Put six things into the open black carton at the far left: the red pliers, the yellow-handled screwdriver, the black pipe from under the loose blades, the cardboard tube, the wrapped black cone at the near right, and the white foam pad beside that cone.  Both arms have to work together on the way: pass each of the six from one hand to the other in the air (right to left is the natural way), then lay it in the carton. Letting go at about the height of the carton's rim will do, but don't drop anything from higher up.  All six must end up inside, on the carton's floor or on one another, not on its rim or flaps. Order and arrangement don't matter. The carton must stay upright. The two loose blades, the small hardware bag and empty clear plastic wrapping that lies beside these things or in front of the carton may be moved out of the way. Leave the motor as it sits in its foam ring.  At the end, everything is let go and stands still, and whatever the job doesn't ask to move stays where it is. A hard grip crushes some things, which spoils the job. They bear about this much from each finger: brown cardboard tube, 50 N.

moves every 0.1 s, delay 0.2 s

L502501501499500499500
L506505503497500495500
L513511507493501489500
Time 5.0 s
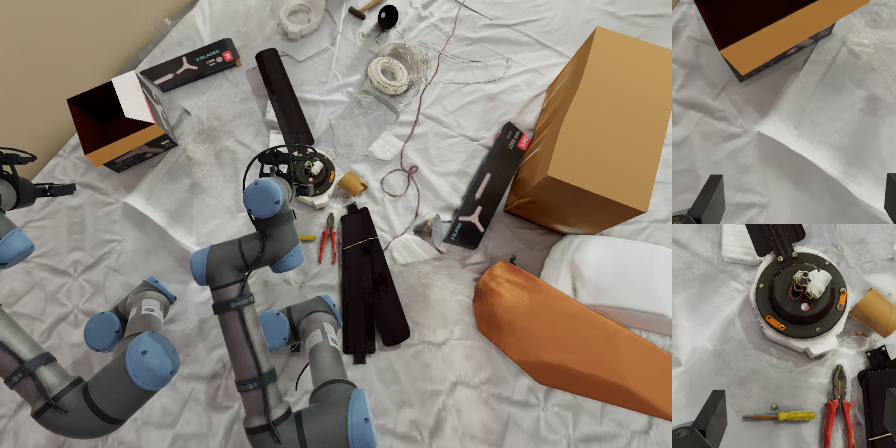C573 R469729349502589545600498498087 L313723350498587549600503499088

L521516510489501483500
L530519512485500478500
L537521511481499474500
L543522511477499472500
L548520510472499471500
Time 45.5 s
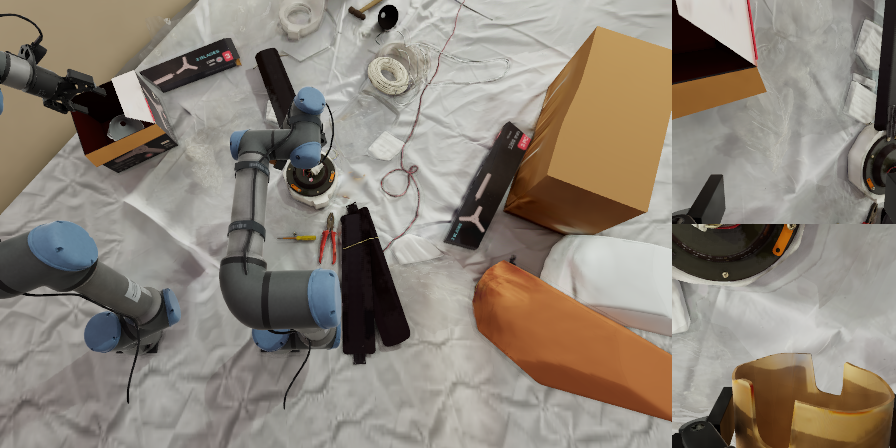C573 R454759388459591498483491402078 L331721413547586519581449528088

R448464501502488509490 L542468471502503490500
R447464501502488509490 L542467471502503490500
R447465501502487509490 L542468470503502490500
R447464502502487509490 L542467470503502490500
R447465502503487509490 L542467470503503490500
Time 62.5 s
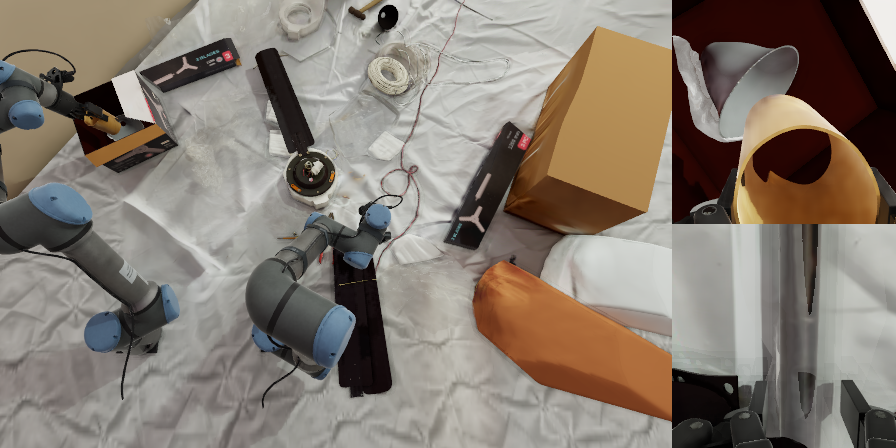C573 R533825332500600500600500506044 L289778438526595516596475491067

R502500483 L502505500
R501500489 L502504500
R501500489 L502502500499500500521
R501500488 L501501500499500500521
R502500483 L501500500500500500521
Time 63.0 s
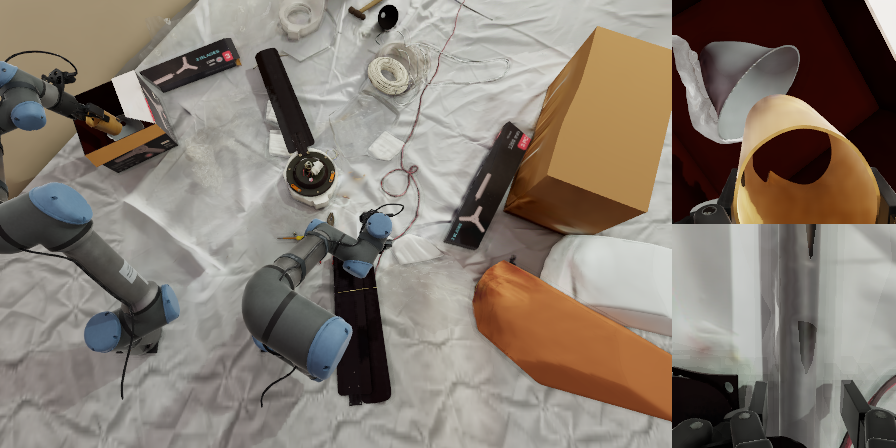C573 R534826325500600500600500506044 L290780438526595516596475491067

R501500484 L501500500500501500514
R501500483
R501500484
R502499483
R501500489
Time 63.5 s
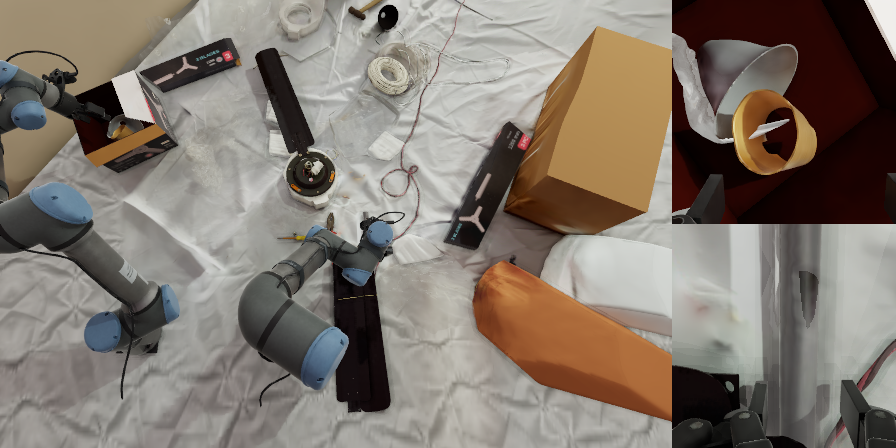C573 R534826318500600500600500506044 L290780438526595515596475491088

R501500489
R501500487
R502500483
R501500483
R501500483
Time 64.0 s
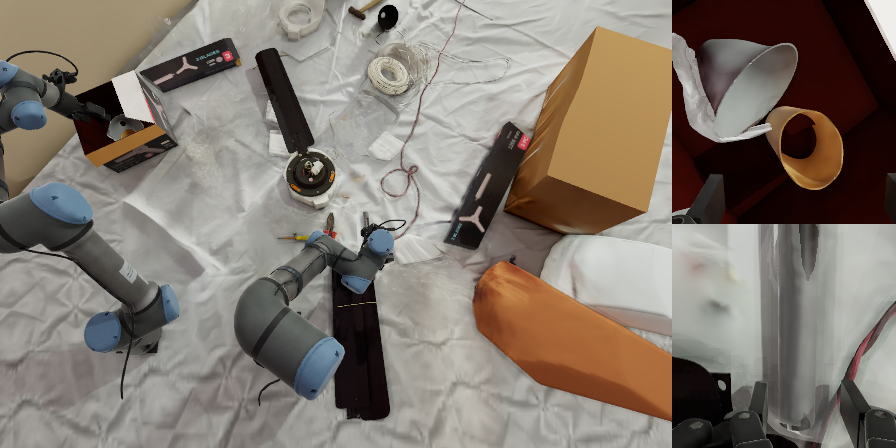C573 R535825312500600500600500506044 L290780438526595515596475491088

R501500484
R502500484
R501500489
R501500494
hold
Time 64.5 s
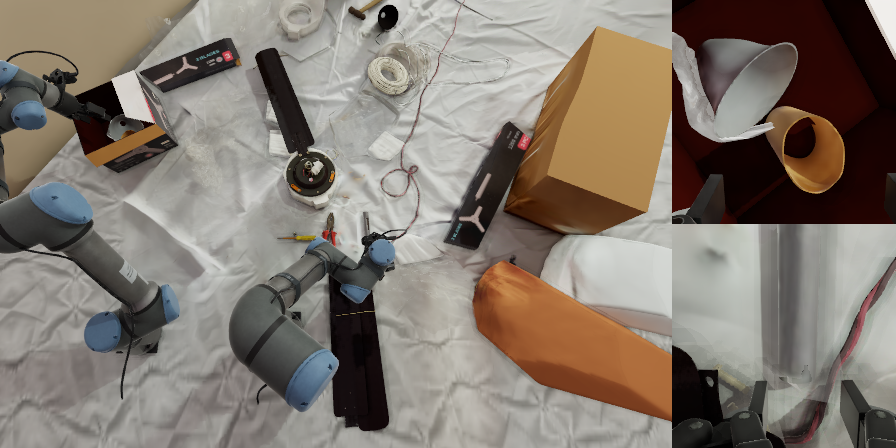C573 R535825305500600500600500506044 L290780438526595515596475491088

R499489518 L498487498
R497477537 L497475496
R496468552 L495465495
R496469550 L495463495
R496470550 L494463495
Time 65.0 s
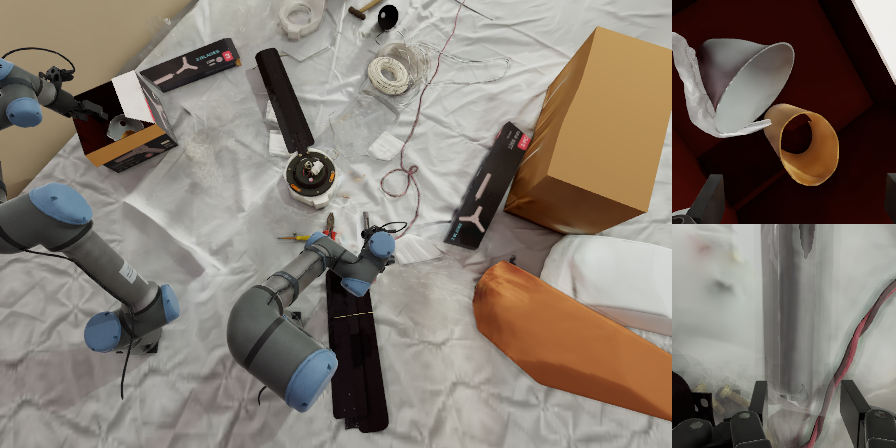C573 R534820313500600499600500506044 L290775437527595514596474491088

R495470550 L495463494
R497481532 L496476496
R499492513 L498489498
R500501499 L499498500
L499498500
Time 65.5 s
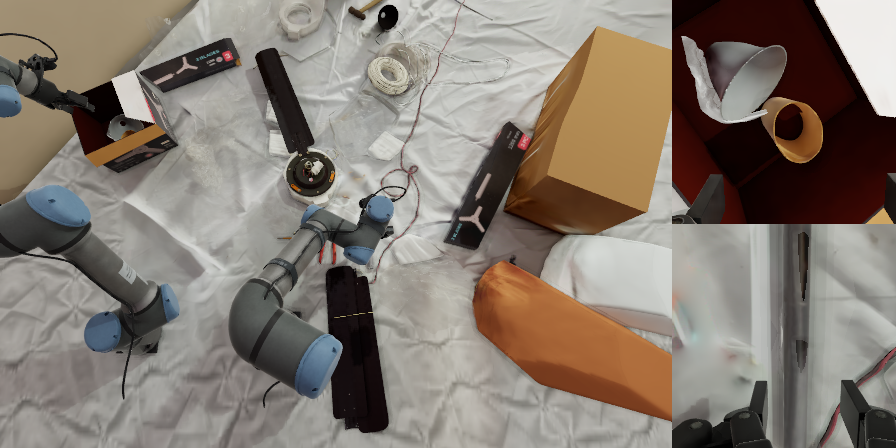C573 R533808332500600500600500506044 L288762435527595514596475491088

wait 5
R499505504
R499509508
R499513511
R499512511
R499512511
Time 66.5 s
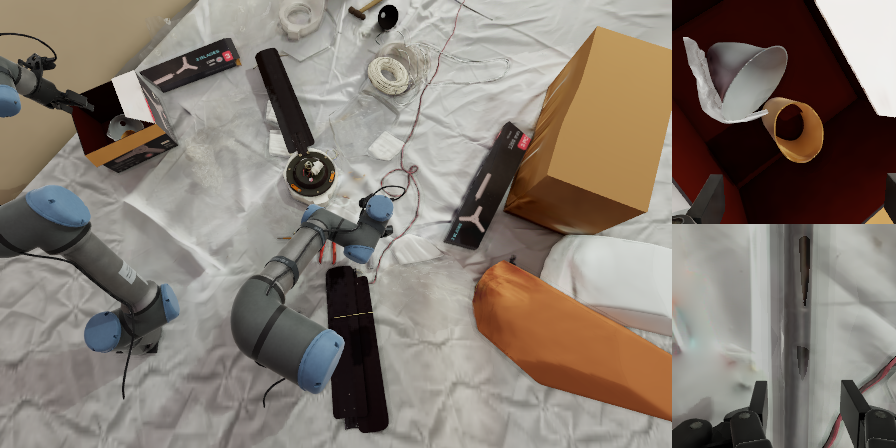C573 R533811334500600499600500506044 L288761435526595515596475491088

R499508508
R499508508
R499509509500501499500
R499512512
R500511512
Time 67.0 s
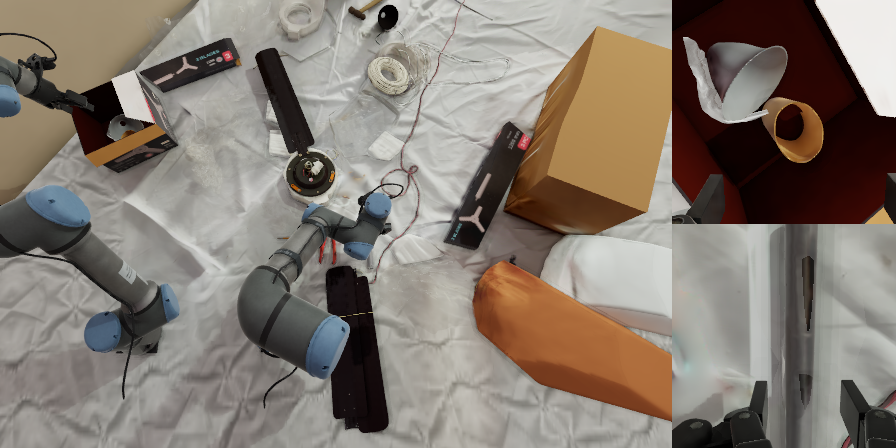C573 R532815338500600499600500506044 L288761435526595515596475491088

R499512511
R500508508
R500509504
R500511501
R500516501
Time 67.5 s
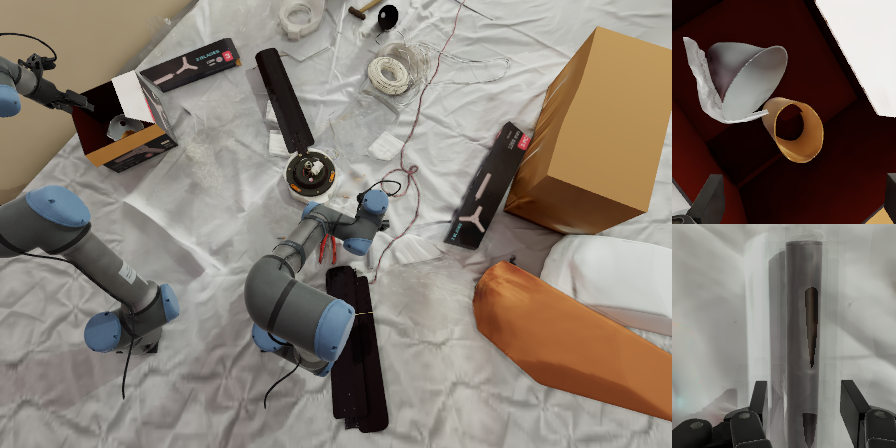C573 R532821342500600499600500505044 L288761435526595515596475491088

R500515501
R500511500
R500508500
R500505500500500500460
R500503500500500500460
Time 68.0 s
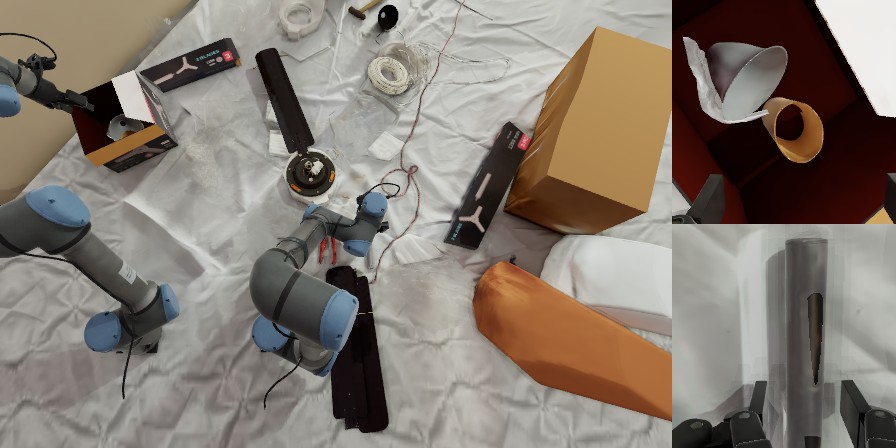C573 R532826342500600499600500505044 L288761435526595515596475491088

R500500500500500500460
R500500500500500500476
R500500500500500500478
R500500500500500500478
R500500500500500500478
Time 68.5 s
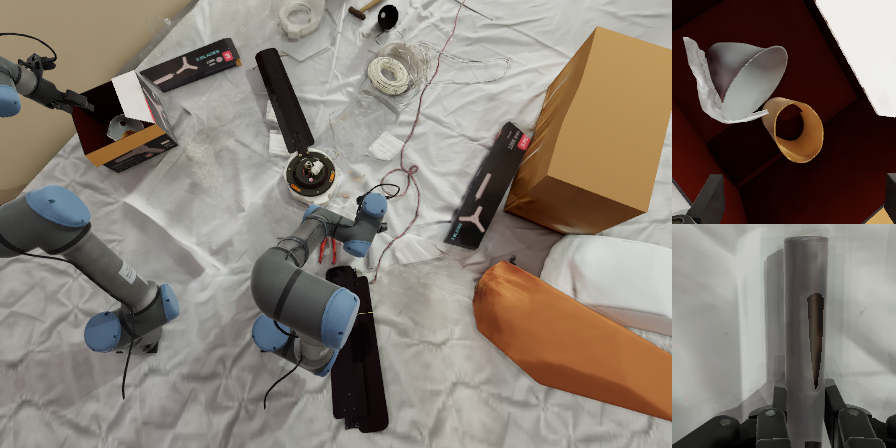C573 R532827342500600499600500505022 L288761435526595515596475491088

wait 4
R500476500 L512485492
R500452500 L525470484
R494437504 L540462476499500496500
R487443506 L545466474498500492500
R470453513501501505490 L547468472497500489472
R458458517501501510490 L547468472497500489472
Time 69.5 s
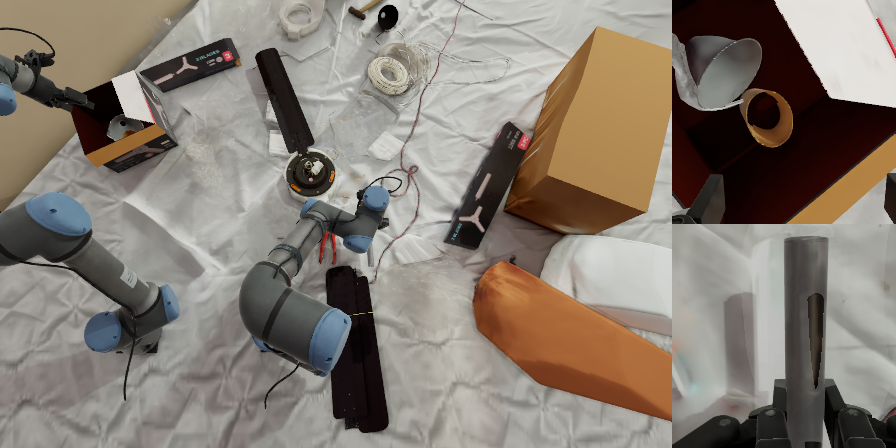C573 R531812342500600499600500505022 L297751429529595514596472491088

R449463520500501513490 L547468472496500489474
R449464519500501513490 L548468472496500489490
R448465520500501513490 L548468472497501489500
R448464520500501514490 L547467472498501490500
R448464520500501513490 L547468472497501490500
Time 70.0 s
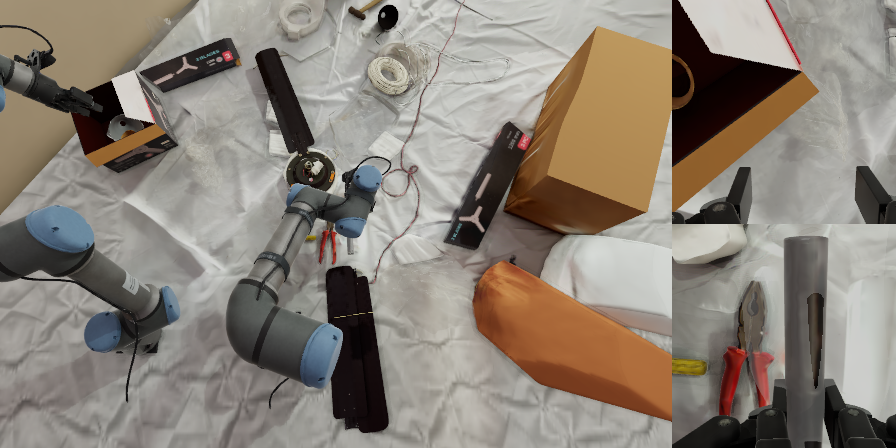C573 R511794350484599499599516504022 L318736416545589510589456493060

R448464519500501513490 L547468472496500490500
R448464519500501513490 L547467472496500489500
R448464519500501514490 L547466472497500489500
R448464519500501514490 L547467472497500489500
R448464519500501513490 L547467472497500490500
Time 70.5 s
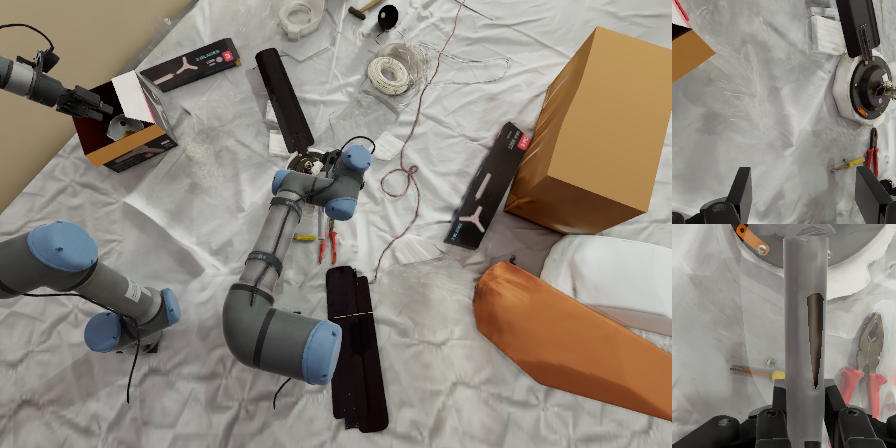C573 R487778359463593499593537502022 L339720403559581505581441496060

R448464520500501513490 L547468472497501490500
R448464520500501513490 L547467472497501490500
R448464519499500514490 L547466472497501489500
R448465519499500514490 L547466472497500489500
R467478512500500509490 L530479483498500493500
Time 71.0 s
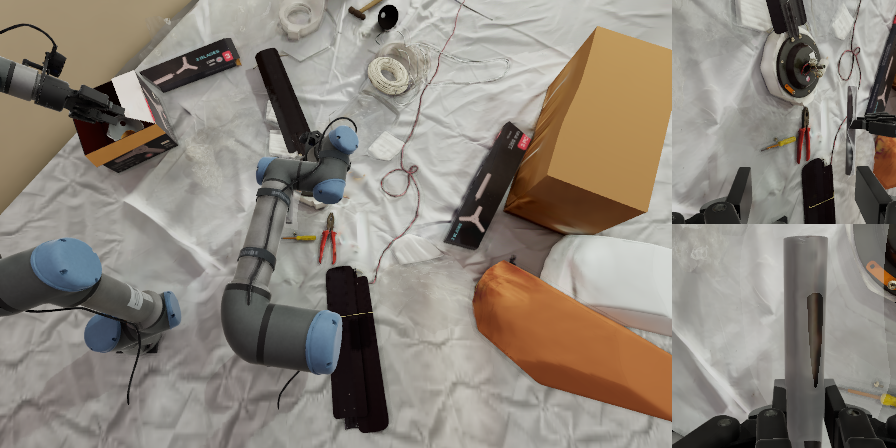C573 R463762368443582500582557500022 L360705390572570501570428498060

R486491505500501503490 L513492493
hold
hold
hold
hold
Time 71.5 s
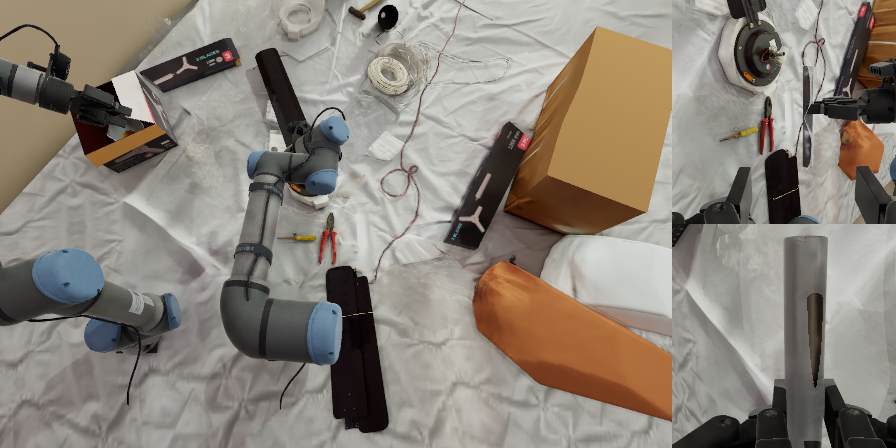C573 R452755372436577499577564499022 L370697384577564500564423500060

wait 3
R495495505
R481483518500499499490
R460466535500499498490
R437450548500499497490
R416438552
R398430549
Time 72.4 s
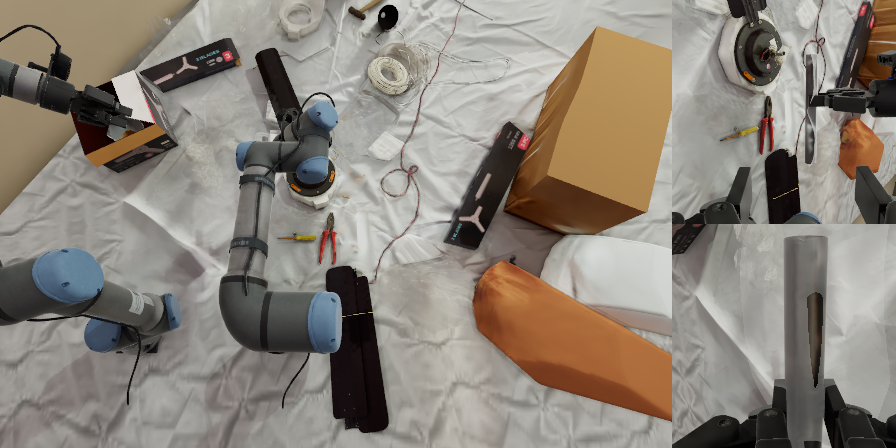C573 R443746380437578499578563501022 L370698384577564500564423500060

R386426538
R381426525
R385431511500501501490
R398441500500501502490
R420453494499501503490
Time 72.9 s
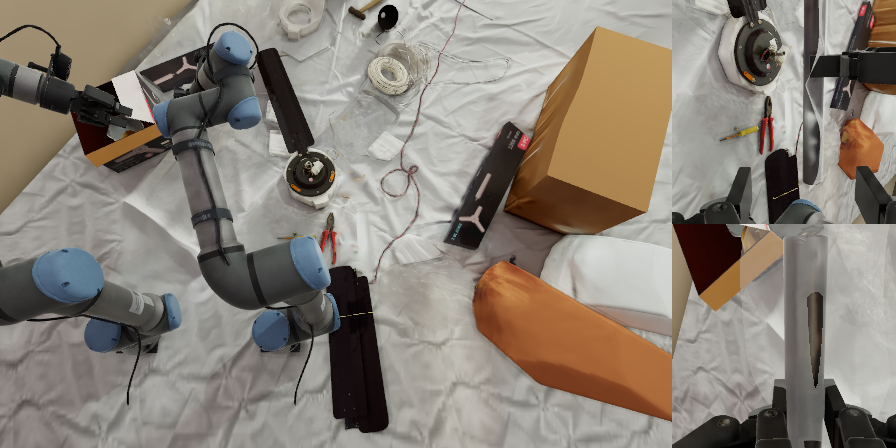C573 R395713399438578500578562501022 L370698384577564500564423500060

R450471494
R478488497
R495499499
hold
hold
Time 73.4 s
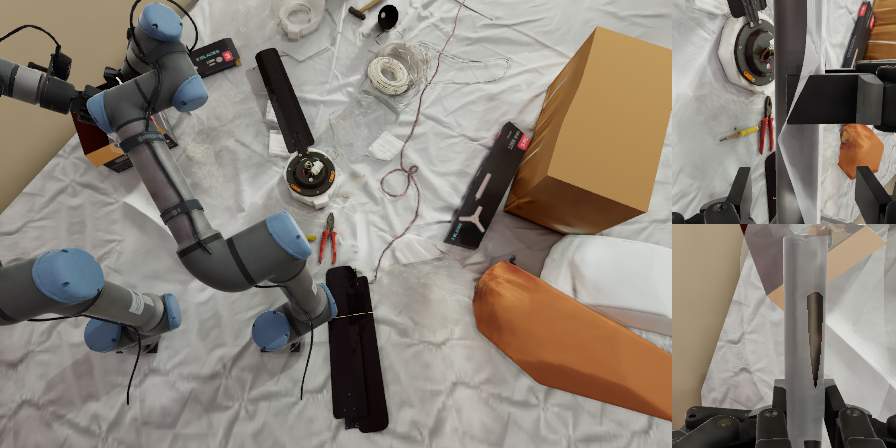C573 R367697397436577500577564500022 L370698384577564500564423500060

hold
hold
L500500500500500500460
L500500500500500500460
L500500500500500500460
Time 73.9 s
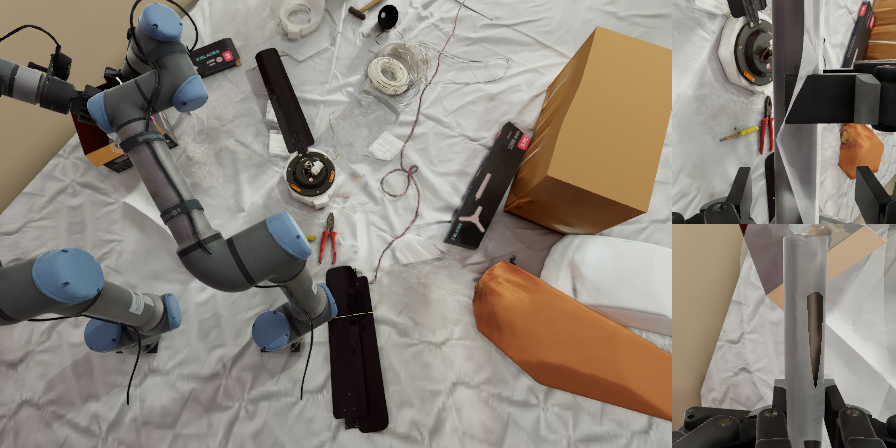C573 R367697397436577500577564500022 L370698384577564500564423500060

L500500500500500500460
L500499500500500500473
L500499500500500500477
L500499500500500500477
L500499500500500500477
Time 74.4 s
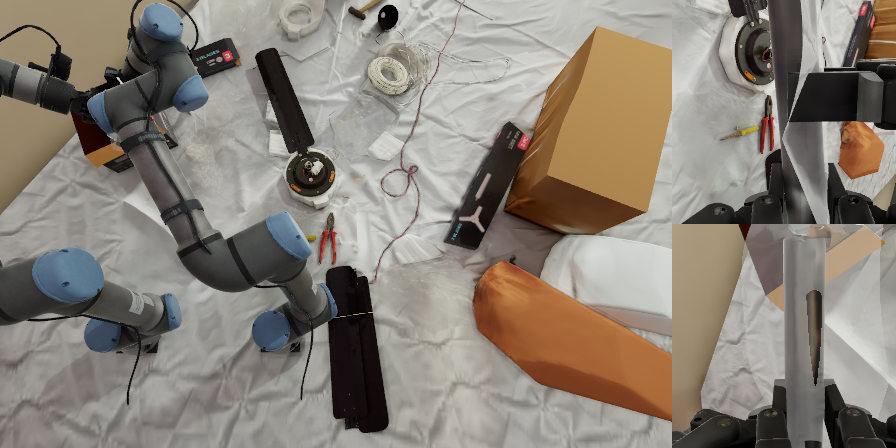C573 R368697397436577500577564499022 L370698384577564499564423500023

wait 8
R500500500500500500522
R500500500500500500522
R500499500500500500522
R501499500500500500513
R506493500
